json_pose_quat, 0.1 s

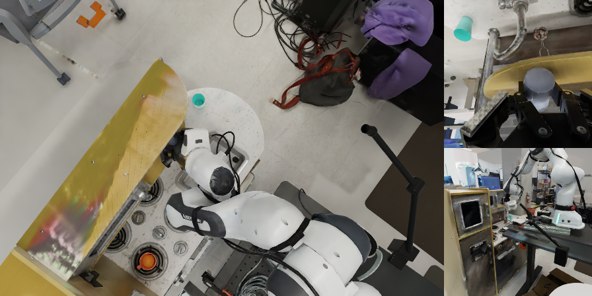R 717 -134 334, 64 -5 -77, 8 100 1, 43. Camera 454 -63 1562, 10 -12 -99, -79 -62 0
{"arm": {"position": [0.717, -0.134, 0.334], "rotation": [0.341, 0.039, 0.939, -0.011], "gripper": 0.043}}

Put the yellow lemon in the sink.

{"arm": {"position": [0.675, -0.140, 0.363], "rotation": [0.336, 0.040, 0.941, -0.014], "gripper": 0.003}}
